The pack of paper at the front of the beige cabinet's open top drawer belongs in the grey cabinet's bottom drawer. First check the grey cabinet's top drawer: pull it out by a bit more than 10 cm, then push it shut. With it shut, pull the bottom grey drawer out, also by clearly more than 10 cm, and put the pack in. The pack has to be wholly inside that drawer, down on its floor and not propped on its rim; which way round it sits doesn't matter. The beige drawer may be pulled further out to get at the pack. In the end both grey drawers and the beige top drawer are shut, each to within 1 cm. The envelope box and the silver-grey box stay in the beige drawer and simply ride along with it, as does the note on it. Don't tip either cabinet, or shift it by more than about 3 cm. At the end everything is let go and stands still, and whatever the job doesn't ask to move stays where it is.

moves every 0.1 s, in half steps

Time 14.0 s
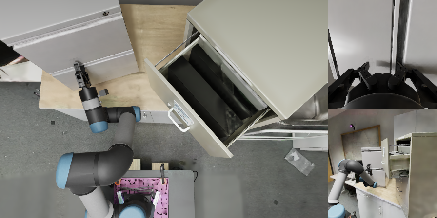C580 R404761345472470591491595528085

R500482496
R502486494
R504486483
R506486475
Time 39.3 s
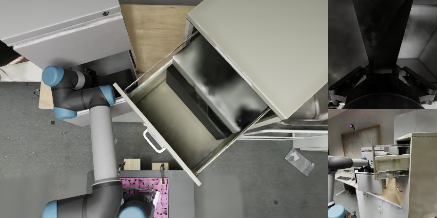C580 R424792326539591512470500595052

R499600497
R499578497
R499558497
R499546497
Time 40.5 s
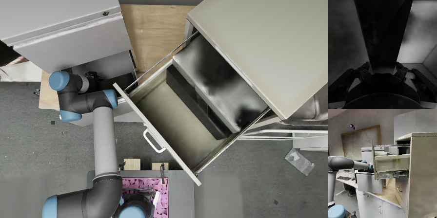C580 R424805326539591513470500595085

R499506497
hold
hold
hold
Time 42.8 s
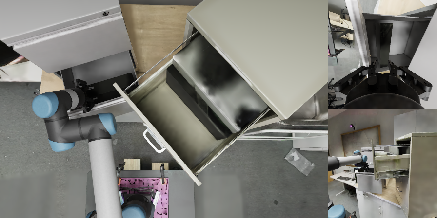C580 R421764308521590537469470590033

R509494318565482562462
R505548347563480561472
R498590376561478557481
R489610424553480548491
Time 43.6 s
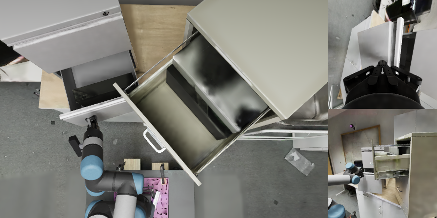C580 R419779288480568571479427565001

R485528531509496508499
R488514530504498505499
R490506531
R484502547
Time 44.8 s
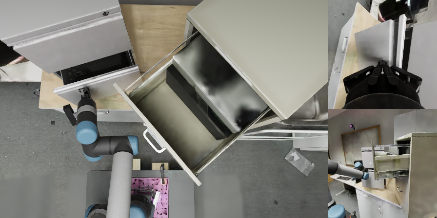C580 R408782322477566571480425563001

R458496637
R468496603
R476496579
R482496558
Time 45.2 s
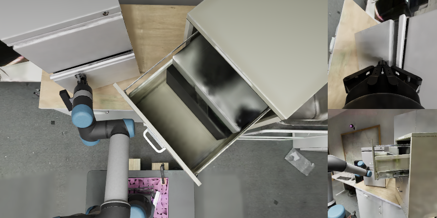C580 R404782335477566572480425563001

R487496546
R492496531
R494496520
R497496512
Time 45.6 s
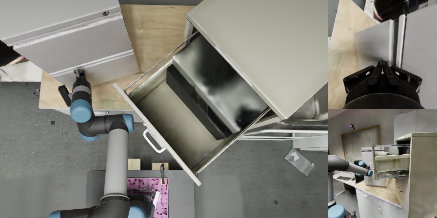C580 R403782339477566572480425563001

R499496509
R498496506
R500496504
R501496503
R501496503
R501496503
R504492493503502499499
R506486483504504498499
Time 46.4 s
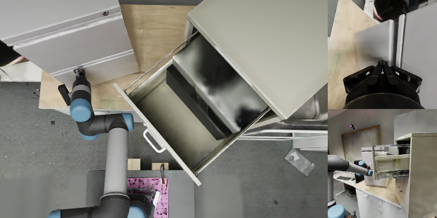C580 R403782340477566572481425563001

R518468457506508499499
R526454433508514498499
R545426403506522499499
R562402380506528499499
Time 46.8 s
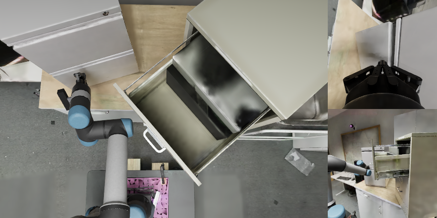C580 R406777333482564575483423562001

R579380368503540499499
R593366360500548500499
R605356361499558502499
R611352362498566503499
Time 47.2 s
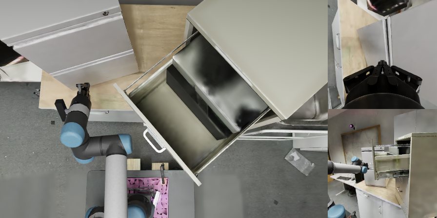C580 R416761318496564577495423564001

R617350364498572503499
R622346364498576503499
R627346367499578502499
R631344368500580500499
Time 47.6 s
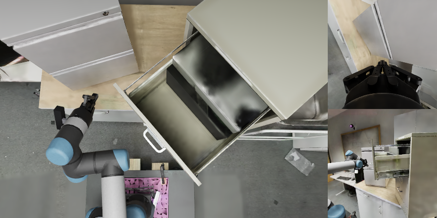C580 R430743302519565574516424563001

R635346370500580500499
R639348370501580498499
R644354381501578498499
R651360390503576499499
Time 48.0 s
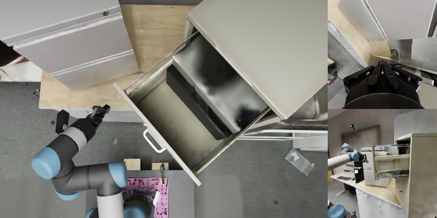C580 R447726288542565563535424555001

R644380419503566499499
R637402445503556499499
R610430473501538498499
R585454493500526500499
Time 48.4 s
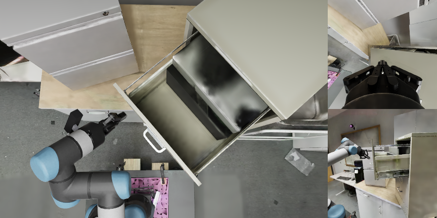C580 R463713280556564552547423544001

R561474505500514500499
R545488512500508500499
R538494519
R534498524
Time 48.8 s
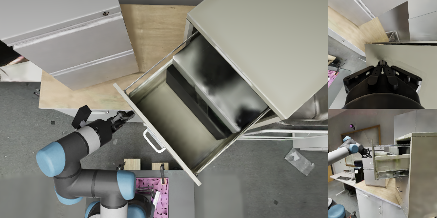C580 R469711281559564549549423542001

R551498542
R570500558
R599500582
R624500603
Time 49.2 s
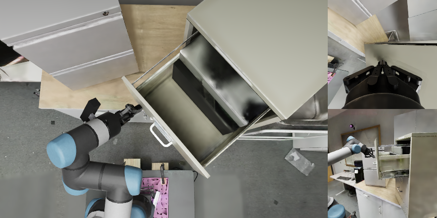C580 R476711288559565549549424542001

R642498619
R653498628
R660500632
R663500634
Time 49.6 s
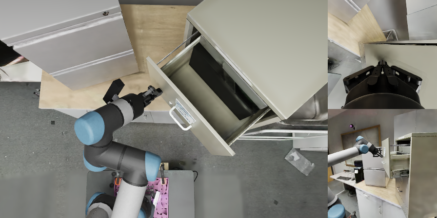C580 R494711302559565549549424542001

R660500632
R655500629
R637500613
R617500596
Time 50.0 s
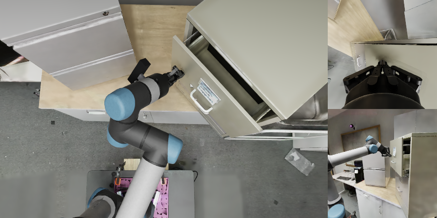C580 R511711317559565549549424542001

R590500574
R567500555
R551500539
R540500530
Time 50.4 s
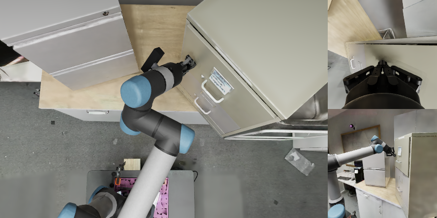C580 R520711324559564549549424542001

R528500520
R520500513
R513500506
R510500504
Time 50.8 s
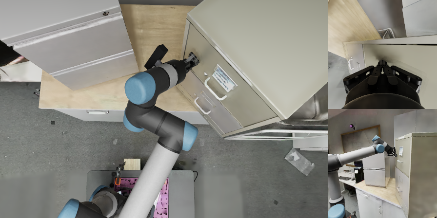C580 R522711327558565549549424542001

R506500502
R506500502
R506500502
R504500500
R495498492500500500514
R486494484500500500510
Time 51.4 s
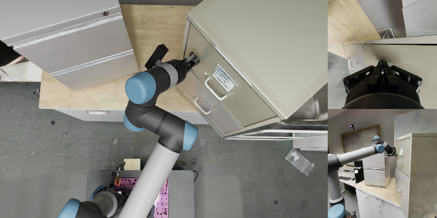C580 R522711327558564549549424542001

R457482459500500500540
R431472437500500500540
R408464418500500500540
R394460406500500500540
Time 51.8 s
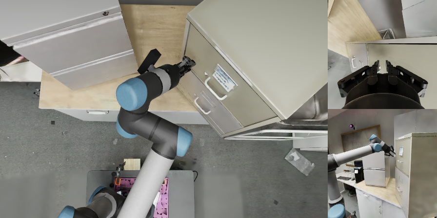C580 R516708321559564549549423542030

R404464416500500500540
R419472430500500500540
R446482451500500500536
R467490470500500500533
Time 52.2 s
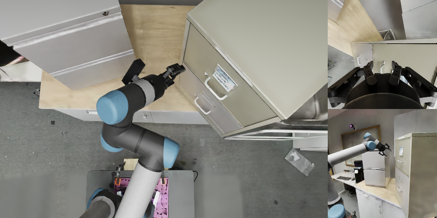C580 R506704313559564549549423541067

R481496481500500500525
R490500489500500500512
R494502494
hold
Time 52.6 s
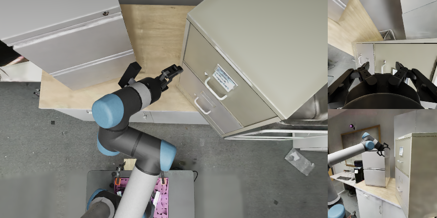C580 R504703311559564549549423541085

hold
R503502502
R503500502
R503500502
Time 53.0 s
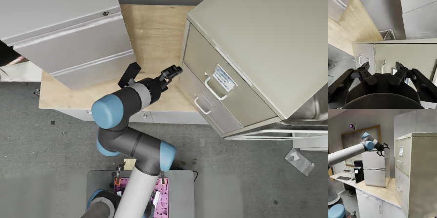C580 R504703310559564549549423541085

R503500502
R503500502
hold
hold
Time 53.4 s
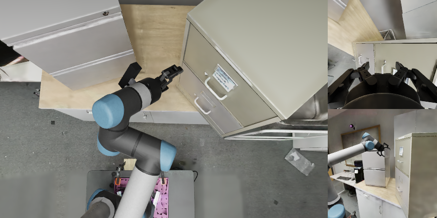C580 R504703310559564549549423541085

hold
hold
hold
hold
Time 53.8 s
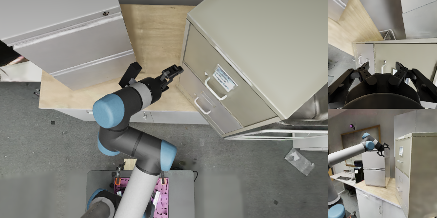C580 R504704311559564549549423541085

done
